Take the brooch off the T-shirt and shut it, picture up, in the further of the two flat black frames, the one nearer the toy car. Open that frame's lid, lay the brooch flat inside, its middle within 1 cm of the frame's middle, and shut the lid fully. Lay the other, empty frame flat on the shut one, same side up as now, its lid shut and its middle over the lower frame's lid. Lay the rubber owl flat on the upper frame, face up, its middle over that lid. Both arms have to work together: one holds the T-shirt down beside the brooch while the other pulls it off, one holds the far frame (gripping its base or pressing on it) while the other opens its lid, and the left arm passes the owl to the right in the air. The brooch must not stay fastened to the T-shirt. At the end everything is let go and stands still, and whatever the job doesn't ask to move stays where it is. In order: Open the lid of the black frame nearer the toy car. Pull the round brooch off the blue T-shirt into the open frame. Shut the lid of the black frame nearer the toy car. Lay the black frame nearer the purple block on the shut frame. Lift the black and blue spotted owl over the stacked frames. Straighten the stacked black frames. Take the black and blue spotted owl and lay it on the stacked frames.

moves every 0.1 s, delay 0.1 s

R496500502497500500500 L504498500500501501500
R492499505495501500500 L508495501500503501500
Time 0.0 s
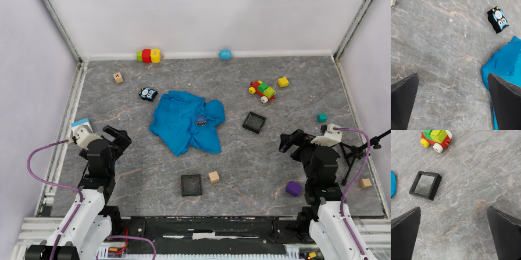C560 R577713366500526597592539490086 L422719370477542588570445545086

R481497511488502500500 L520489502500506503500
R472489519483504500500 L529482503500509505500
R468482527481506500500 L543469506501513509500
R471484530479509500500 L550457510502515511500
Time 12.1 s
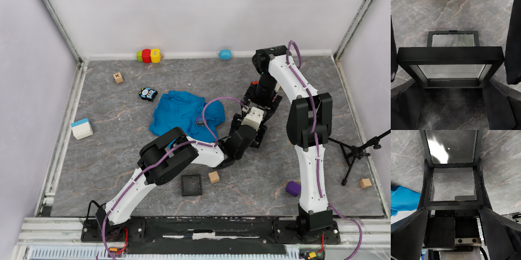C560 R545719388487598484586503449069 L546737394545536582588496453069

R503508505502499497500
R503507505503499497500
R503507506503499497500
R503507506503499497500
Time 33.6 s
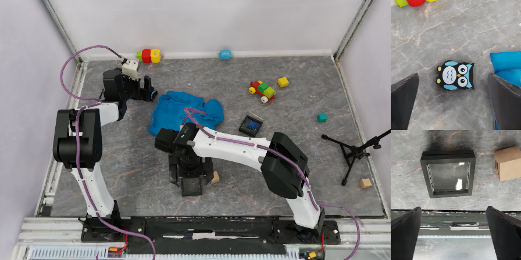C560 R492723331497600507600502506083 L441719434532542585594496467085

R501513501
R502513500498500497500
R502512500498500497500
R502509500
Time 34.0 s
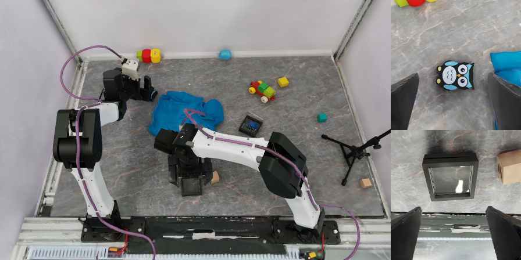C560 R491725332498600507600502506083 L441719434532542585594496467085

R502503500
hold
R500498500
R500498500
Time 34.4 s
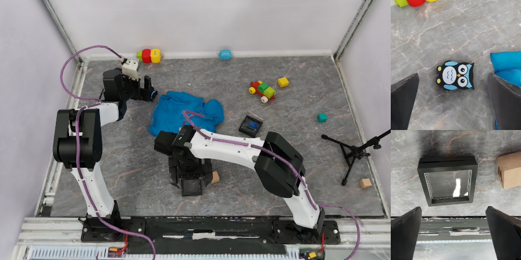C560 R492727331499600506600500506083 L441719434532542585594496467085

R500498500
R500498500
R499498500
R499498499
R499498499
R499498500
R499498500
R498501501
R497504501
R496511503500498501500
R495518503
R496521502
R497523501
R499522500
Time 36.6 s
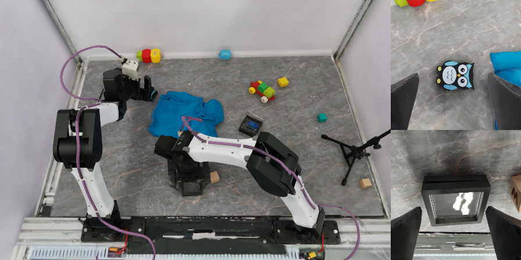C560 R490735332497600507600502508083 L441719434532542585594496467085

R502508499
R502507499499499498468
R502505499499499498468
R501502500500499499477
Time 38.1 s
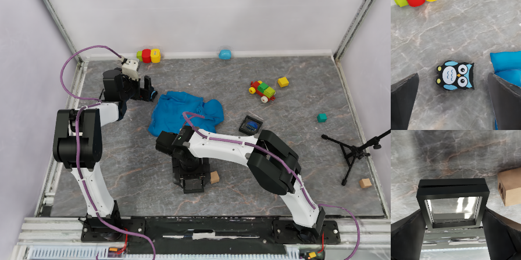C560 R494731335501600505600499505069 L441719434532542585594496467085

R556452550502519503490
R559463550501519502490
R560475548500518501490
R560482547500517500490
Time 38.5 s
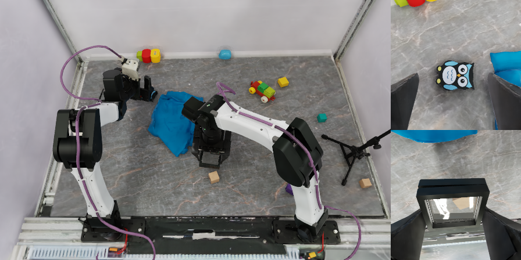C560 R509721354500600506599502483069 L441719434532542585594496467085

R559486546500517500490
R557488547501517501490
R551494546501516501490
R544499548502515501490
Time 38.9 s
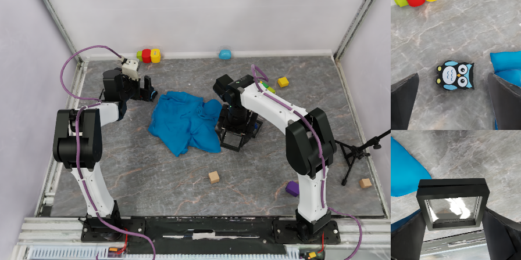C560 R528720369502600505593500463069 L441719434532542585594496467085

R533503543502511501490
R525505537502509500490
R515500528503506501490
R509495523505505501490
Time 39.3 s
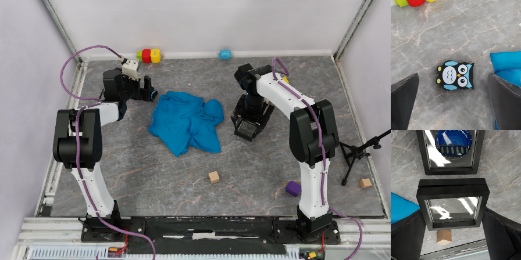C560 R540724381503600502587498450069 L441719434532542585594496467085

R503491517505503501490
R500489513505501501490
R499489512505501501490
R500490510504501501490
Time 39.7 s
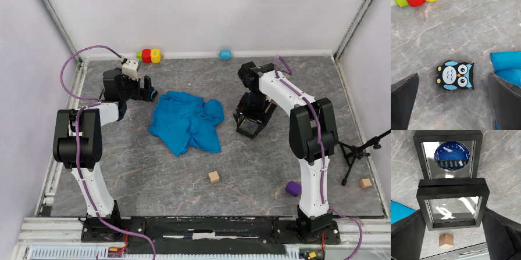C560 R542725383503600502586498448069 L441719434532542585594496467085

R500490510504501501490
R500490510504501501490
R500491509504501501490
R501494505
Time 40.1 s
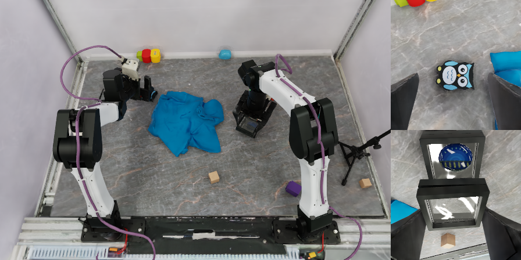C560 R541724385502600504585500448069 L441719434532542585594496467085

R501497502
R500497501
R500497501
R500497501
R500497501
R500497501
R500497501
R500498500
R500498500
R500498500
R500498500
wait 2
R503498503 L500504501
R505498506 L501507501
R511502514500498500490 L501517502500501500500
R515506520 L501526503500502500500
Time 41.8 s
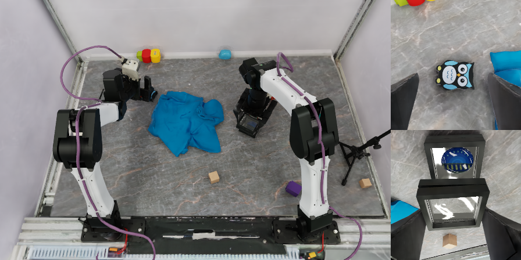C560 R542723387502600506585502447069 L441719433532542585594496467085

R514515514499497499490 L502535505500503500500
R509528504495497498490 L502544505499504499500
R504534495494497498490 L502543503499504499500
R501537493494497498490 L502535502500504499500
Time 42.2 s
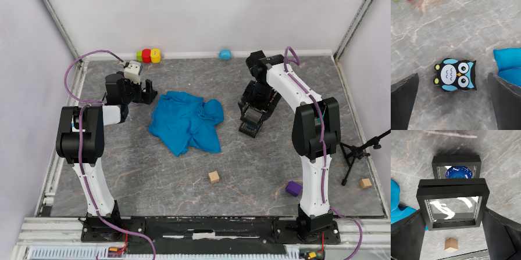C560 R546721393501599511585505447069 L441726434533542585594495466085

R501537492494498498490 L502525503501503500500
R500535493494498499490 L501520504502503500500
R500530494494498499490 L500520503
R500527493494498499490 L499522502
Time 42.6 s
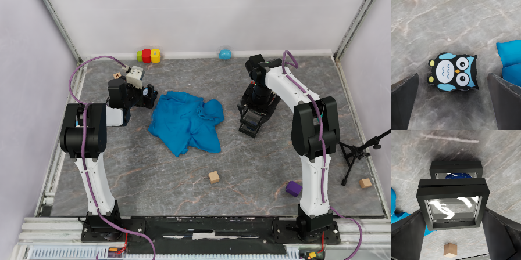C560 R546725393501599511585505448069 L442732434534541584593496465085

R501524492494498498490 L500520500
R501523491493498498490 L501517500
R501523490493498498490 L500514500
R501523490493498498490 L500513500
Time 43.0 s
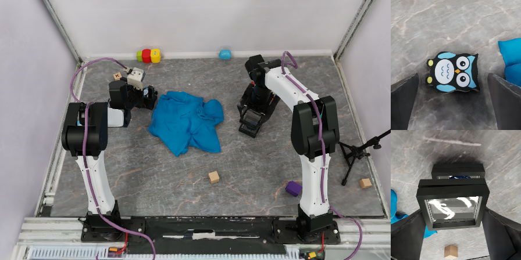C560 R545726393501599511585505448069 L442733435534541585593496464085

R501521490494498499490 L500514499
R501513493496499499490 L500514499
R500504498499499500514 L500513499499501500468
R499499501500500501512 L499509499499501500468
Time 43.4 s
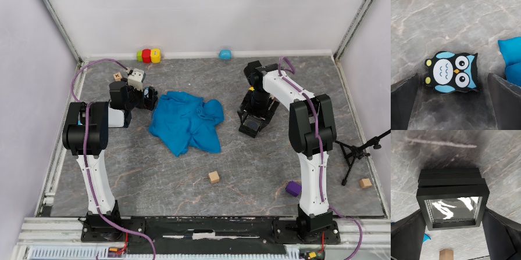C560 R546732391503600505586500449069 L442736435535541584593496463081

R499499501500500501511 L499502500500500500478
L499501500500500499488
R498499500 L499501500500500499488
L499501500500500500488
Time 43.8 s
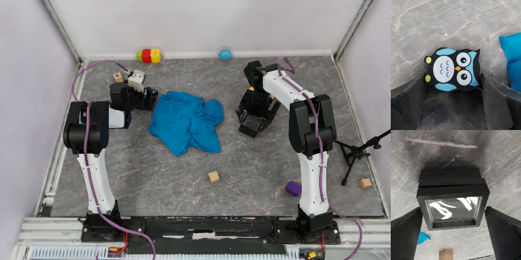C560 R546732391503600505586500449081 L442737435536541584592496462066

hold
hold
hold
hold
R499502501
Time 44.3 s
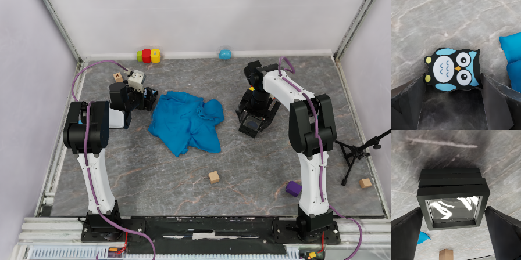C560 R546732391502600505586501449081 L442737435536541584592496462066

R499505501
R499509501
R499512501
R500513500
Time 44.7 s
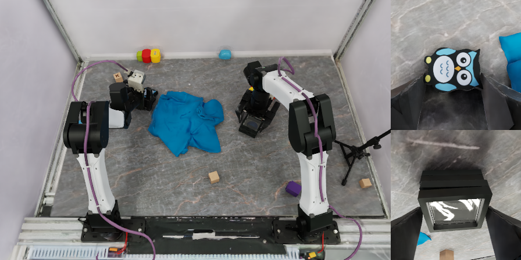C560 R546732391502600506586501449081 L442737435536541584592496462066

R500514498
R500511498
R500507498
R501505498
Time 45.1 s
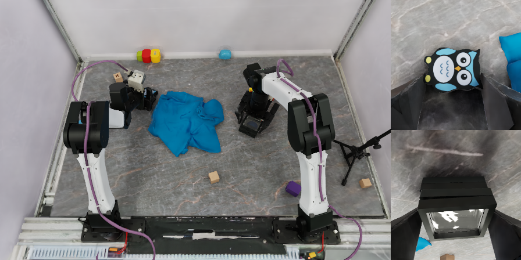C560 R546735391502600506586501449081 L442737435536541584592496462066

R501504497
R501504497499500499470
R501504496499500499470
R501503497499500499479
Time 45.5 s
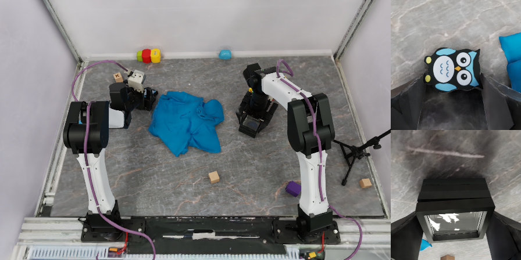C560 R546735392502600506586502449071 L442737435536541584592496462066

R502503497500501499483
R502503497499501499483
R502503497499501499483
R502502498
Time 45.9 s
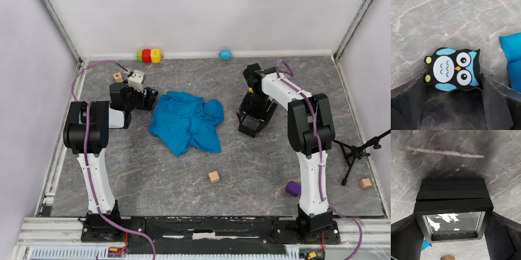C560 R546736392501600506586502449069 L442737435536541584592496462066

R502503497
R502502497
R502502498
R503500499
R504498501
R507498505
R509497509
R511498513 L500495500
R514498516 L500490500
R514500516 L500476499
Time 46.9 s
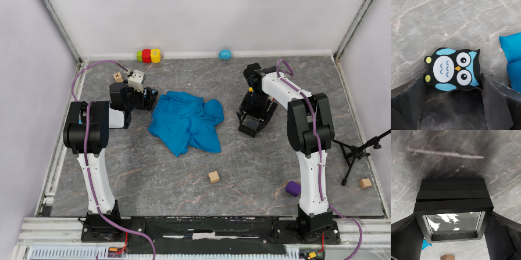C560 R546735392501600505586502449069 L442737435536541584592496462066

R512503514 L501462499
R509502511 L503440498499501499490
R508502510 L506419500502503499490
R508502510 L523406495505505499490
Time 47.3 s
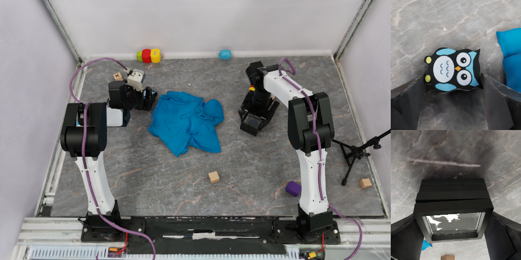C560 R547736393500600505586502449069 L442734432536546581593494463066

R508502510 L540402489507507499490
R508502510 L560420476506509499490
R508502510 L576439466504510499490
R508502508501499498517 L580458462502508498490
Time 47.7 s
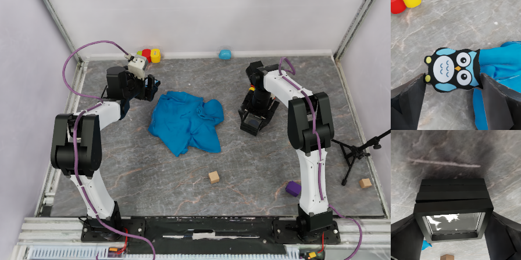C560 R548736394500600504586502449069 L452711428540543581590496457066

R507502507502500498517 L577471458501506498490
R507502507502500498515 L572482456500504498490
R503495507503500500500 L571485457501503497490
R500490507503499499500 L570487459502502496490
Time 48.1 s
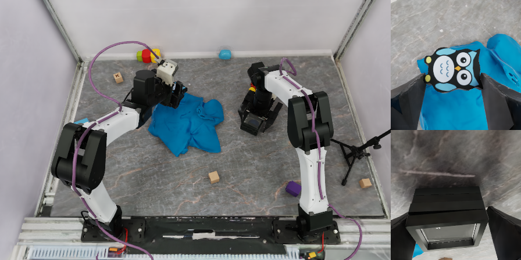C560 R549738394501600502586500449084 L479707415549545575585497447066

R500486506503500499500 L570488460503501496490
R499476506503500500500 L570489462504501495490
R498466503 L571490464505501494490
R497455500 L571496466505501494490
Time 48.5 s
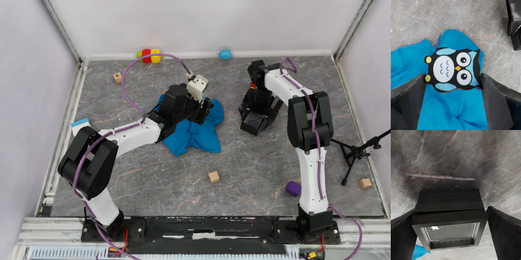C560 R550736396503600506586500449084 L502710400554547570580498440066

R497448497 L572504468504500494490
R496443492499501502500 L569505472504500494490
R496442488498503502500 L567497477505500492490
R492446480496509502500 L560485495507499489490
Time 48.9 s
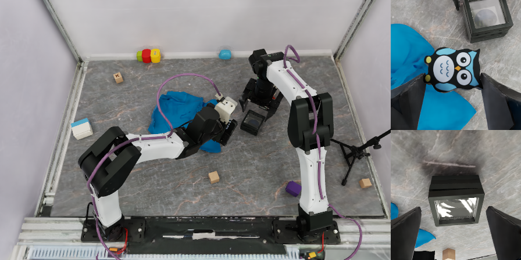C560 R550725399503600508586502449084 L522721386556551565576500435066

R488450475495515503500 L554479509507497487490
R487460474495516503500 L541476519507496487490
R487466476496514504500 L531476521506496489490
R488471482498510504500 L522474514505498490490
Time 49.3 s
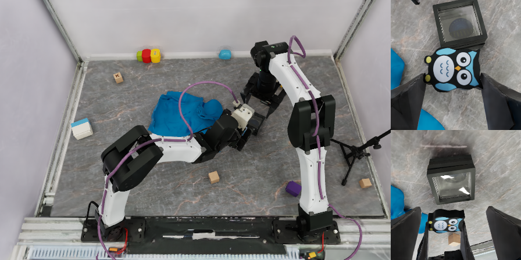C560 R550716397504600504581499441084 L534725385556549566576501435066

R487473486500506504500 L519470510505499490490
R487473490502504505500 L516469508505499490490
R487474491502503505500 L516470508504499490490
R487475491502502505500 L515470508504499490490
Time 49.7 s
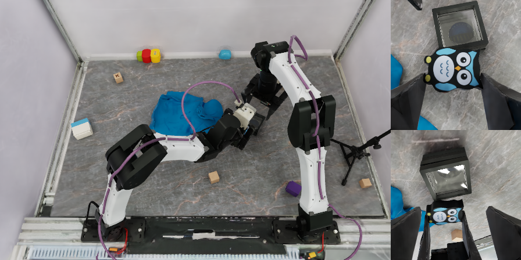C560 R550715395505600501577496436084 L535726386556549567576501435066

R487475491503501505500 L515470508504499490490
R488477493503501505500 L513473506504499491490
R491483494502500504500 L509481503503499494490
R495493497 L504490501502500497490
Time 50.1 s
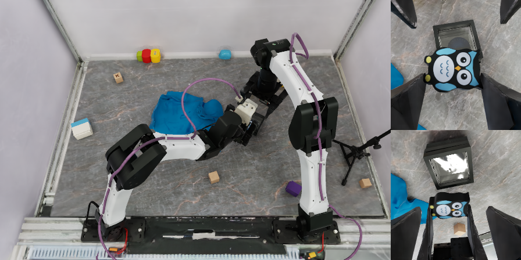C560 R547710393502600503576500435084 L538720388559543569577497436066

R499502499 L502494499
R500506501 L501496498
R501507501 L501497498
R501507502 L501497498
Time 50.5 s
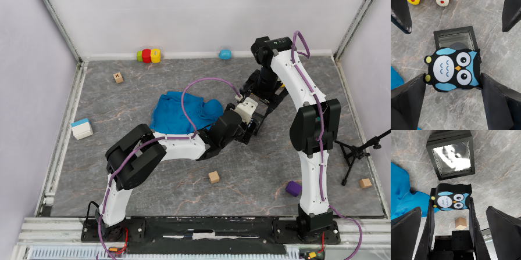C560 R546707392500600504576502435084 L539719389559542569577497436066

R501507502 L501497498
R501507502 L500497499
R501507502 L500497500
R501506502 L499497501
R501504502 L499497500
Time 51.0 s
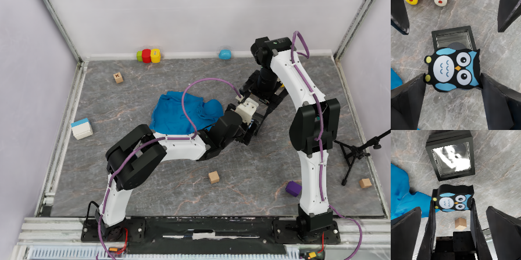C560 R546708392500600503576502435084 L539719388559542569577497436066

R501501502 L499498500
L499498500
L499498500
L499498500
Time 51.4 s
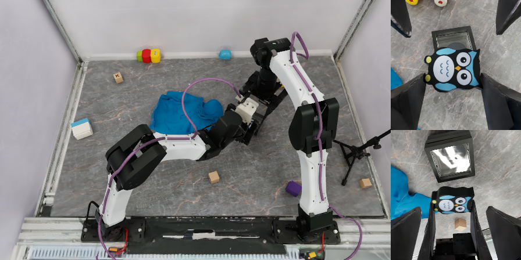C560 R546709392501600502576501435084 L539719388559542569577497436066

hold
hold
L499502500
L499503500
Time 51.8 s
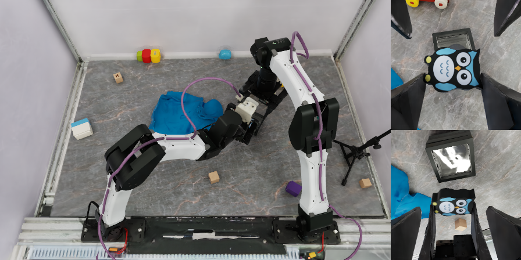C560 R546709393501600502576501435084 L539718388560541569577496436066

L499503500
R499503499 L499503500
R497506497 L499502500
R494512493 L499502500
R492518488498499498500 L499503500
R491517486 L499502500
R491510489 L499502500
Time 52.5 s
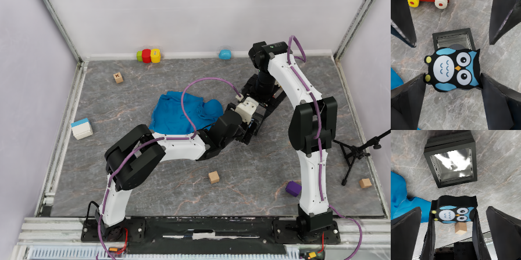C560 R545714392501600501577500436084 L539718388560541569577497436066

R494507492 L499502500
R497505493502502500500 L499502500
R498502493503502500500 L499502500
R497499494503502500500 L499502500
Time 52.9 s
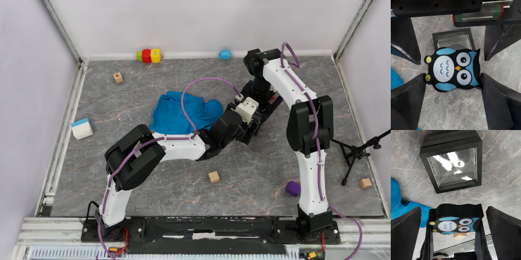C560 R544719390502600499578498437084 L539718388560541569577497436066

R497495494503502500500 L499502500
R497492495503501500500 L499502500
R498492494 L499502500
R499492493 L500502500
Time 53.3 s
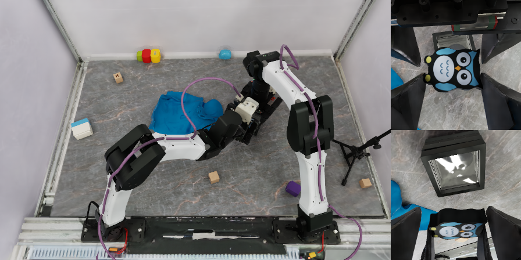C560 R543721391501600500577499437084 L539718388560541569577497436066

R500491492 L499502500
R500491492 L499502500
R500491493502501499468
R500494496501501499468 L500502500
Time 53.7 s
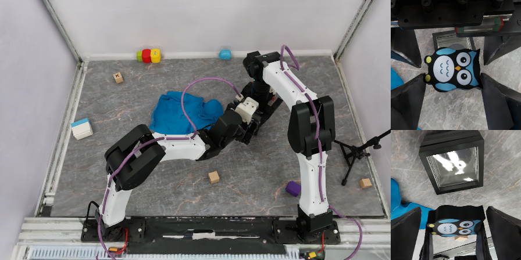C560 R543719389501600501577500437080 L539718388560541569577497436066

R500499498500501499477
R500501498499501500487 L500503499
R500501498499501500487 L500503499
R500501498499501500487 L500503499
R499501498 L500502499
R500501498 L500503499
R500501499 L500502499
L500502500
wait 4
L500502500499500500521
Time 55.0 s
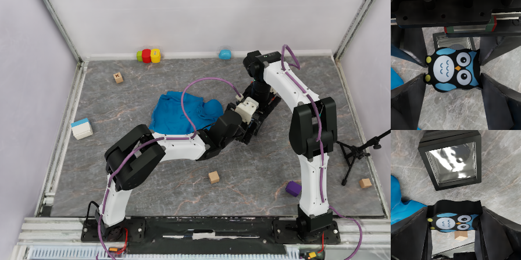C560 R543718389502600503577500436067 L539718388560541569577497436066

L500502500499500500521
L500501500499500500518
hold
hold
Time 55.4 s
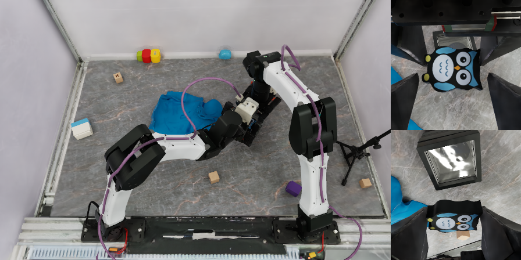C560 R543718389502600502575500434067 L539719388559542569577497436085

hold
hold
L499498498
L497497496
L491493488
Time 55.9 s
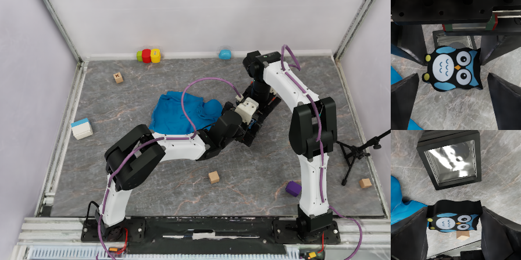C560 R543718389502600502576500434067 L539719388559542569577497436085

L484490482
L477484472
L475475467
R503501504 L477472467
